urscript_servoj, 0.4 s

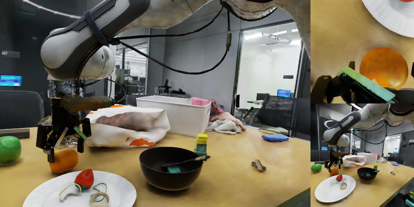R joints 21 25 -2 -99 -1 123 11, 618 213 41, -3 -1 -100, -13 99 0, 84. Camera 97 478 279, 62 -77 -13, -77 -63 6
servoj([0.3676, 0.4418, -0.0436, -1.7289, -0.0123, 2.1519, 0.1970])
rq_move(1)

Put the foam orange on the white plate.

servoj([0.3632, 0.4784, -0.0410, -1.7264, -0.0042, 2.2090, 0.1921])
rq_move(0)
